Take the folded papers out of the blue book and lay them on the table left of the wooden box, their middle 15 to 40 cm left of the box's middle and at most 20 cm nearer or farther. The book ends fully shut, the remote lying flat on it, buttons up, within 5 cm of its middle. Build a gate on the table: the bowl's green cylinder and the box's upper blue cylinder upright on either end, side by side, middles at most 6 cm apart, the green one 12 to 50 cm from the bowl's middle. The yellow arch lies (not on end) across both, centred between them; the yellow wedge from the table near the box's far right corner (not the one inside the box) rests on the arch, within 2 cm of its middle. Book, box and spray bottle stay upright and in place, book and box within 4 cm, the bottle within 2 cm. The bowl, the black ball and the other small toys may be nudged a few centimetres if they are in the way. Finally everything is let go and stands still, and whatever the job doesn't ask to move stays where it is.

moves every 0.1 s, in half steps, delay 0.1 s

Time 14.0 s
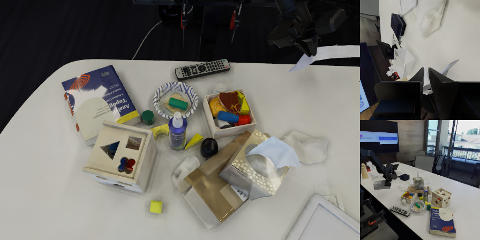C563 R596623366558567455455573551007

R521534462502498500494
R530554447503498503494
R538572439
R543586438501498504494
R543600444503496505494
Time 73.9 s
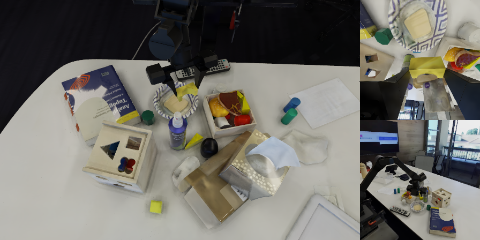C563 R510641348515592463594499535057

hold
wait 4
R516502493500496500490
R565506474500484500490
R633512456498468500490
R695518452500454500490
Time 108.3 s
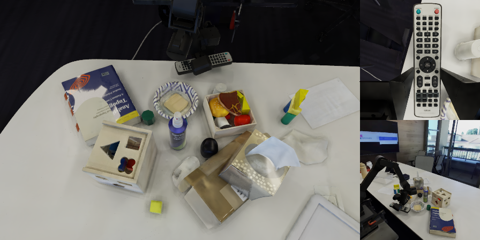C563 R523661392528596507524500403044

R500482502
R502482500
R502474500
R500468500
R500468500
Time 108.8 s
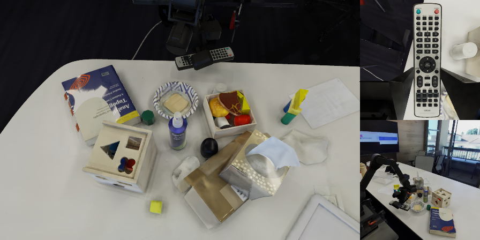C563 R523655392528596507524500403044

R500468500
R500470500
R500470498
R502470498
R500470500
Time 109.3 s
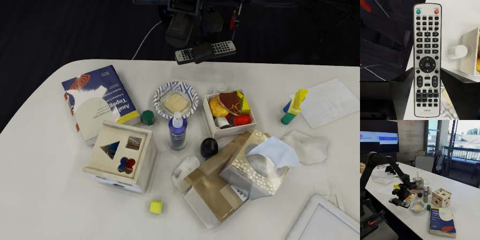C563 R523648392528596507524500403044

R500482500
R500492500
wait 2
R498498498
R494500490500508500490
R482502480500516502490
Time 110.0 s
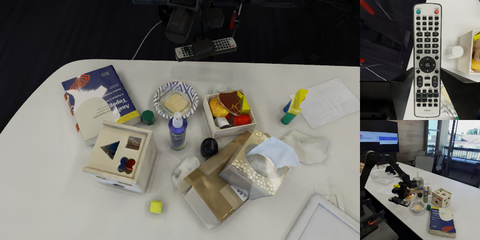C563 R523645392528596507524500403044

R474502472501524504490
R465502465503532505490
R456504459503540505490
R445504453501546506490
R438506449501550506490
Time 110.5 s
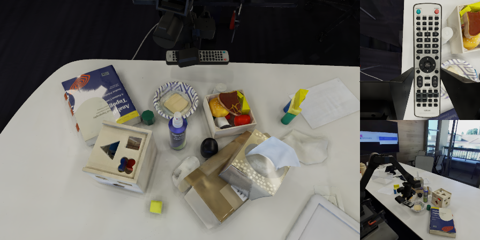C563 R515646384525597501498502400044

R430506445501554506490
R424508446501560504490
R419508449501562504490
R412508452499566504490
R408508455497568503490
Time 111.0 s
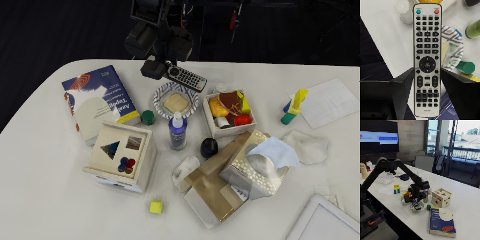C563 R499648372519598493455502411044

R405508458498568502490
R402508462498568502490
R400508469496568499490
R403508476494566499490
R406508481494566499490
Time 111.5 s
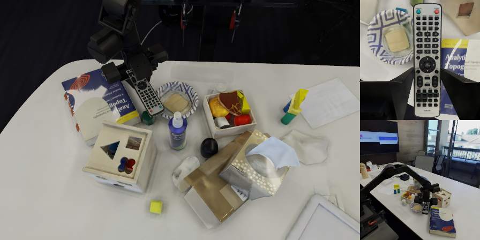C563 R473651362508598482410499456044

R411506484494562499490
R414508489492558498490
R421508495492554498490
R429506498492550498490
R436504500494544499490
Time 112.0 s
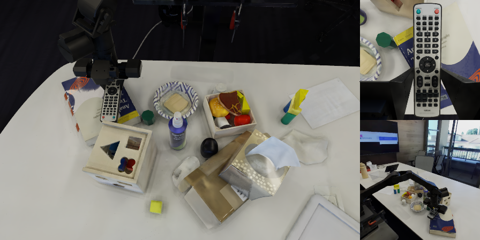C563 R451654359497597476400498506044

R446502502494536499490
R456502502494528499490
R470502504497522497490
R481500502496512499490
R492498500
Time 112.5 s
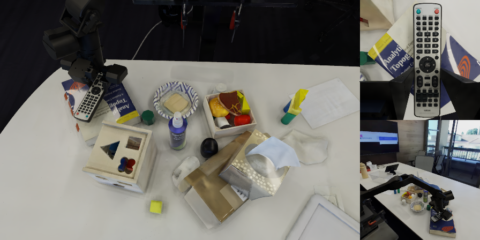C563 R441655360491596474405500532044

hold
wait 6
R500504500
R500510498
R502512500
R500512500
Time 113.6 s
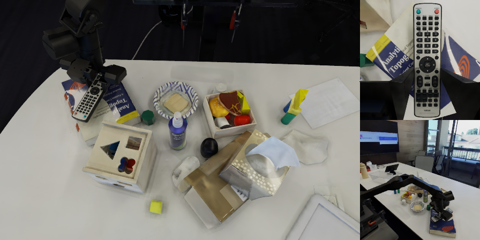C563 R440656360491596473406500533044

R500510500
R500510500
R500508500
R500510500
R500508500
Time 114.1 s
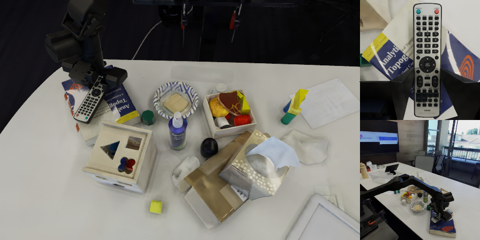C563 R440658360491596473406500533044

R500510500
R502512500
R500510500
R502512500
R500508500
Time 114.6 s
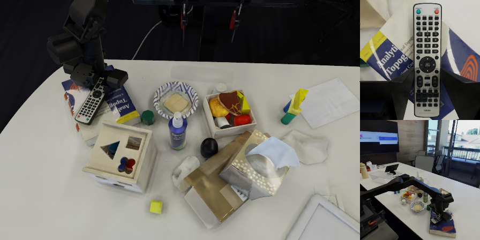C563 R440660360491596473406500533044

R500506502
hold
hold
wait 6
R500500500502500498529
R500498500502500498529
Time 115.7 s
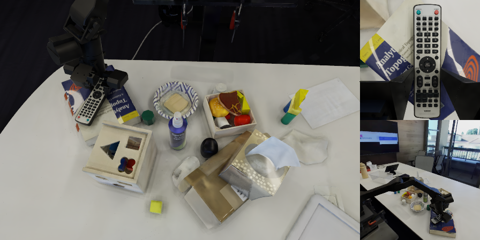C563 R440661360491596473406500533044

R500500502500500500528
R500500500500500500508
hold
R498496498
hold
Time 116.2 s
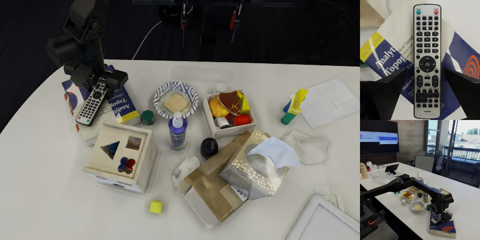C563 R440661360491596474406500533071

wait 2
R500488502
R501476504
R503470505
R501470504
R501472504
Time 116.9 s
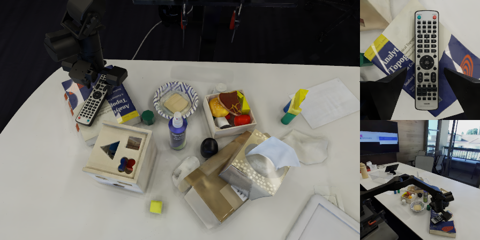C563 R440656360491596474406500533071

R501474504
R501470504
R503470505
R503470507
R503476505
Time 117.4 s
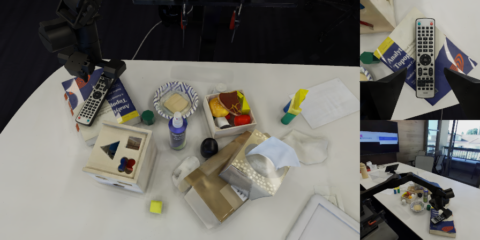C563 R441650361491596474406500533071

R501474504
R503472505
R501470504
R502482502
R500494500
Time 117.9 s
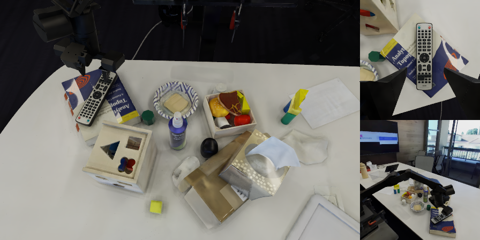C563 R441643362491596474406500533071

hold
hold
hold
hold
hold
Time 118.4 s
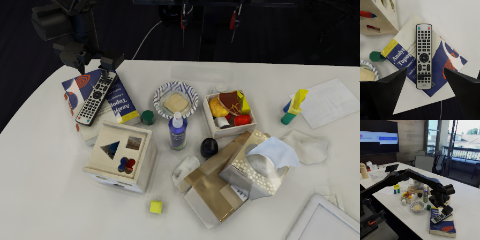C563 R441642362491596474406500533071

hold
hold
hold
hold
hold
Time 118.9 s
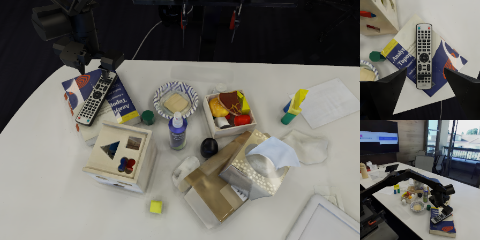C563 R441642362491596474406500533071

hold
hold
hold
hold
hold
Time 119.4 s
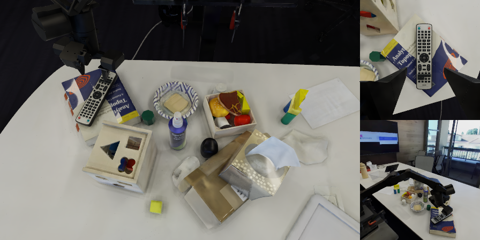C563 R441642362491596474406500533071

done
